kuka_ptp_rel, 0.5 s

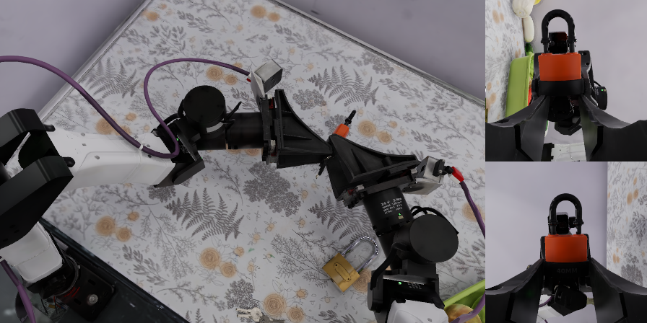R joints 24 106 51 55 -25 92, 408 -4 205, 65 76 -1, -2 0 -100, 48. L joints -22 105 49 55 33 -89, 392 14 207, 57 -82 0, -1 -1 100, 35. Camera 139 -6 762, 29 19 -94, 54 -84 0

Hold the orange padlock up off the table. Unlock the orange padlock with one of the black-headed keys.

R: PTP_REL {A1 0.12, A2 -0.15, A3 -0.12, A4 -0.10, A5 0.05, A6 0.00}
R: GRIP(3.6)
L: PTP_REL {A1 0.00, A2 0.21, A3 0.05, A4 0.27, A5 0.05, A6 -0.38}
L: GRIP(36.6)
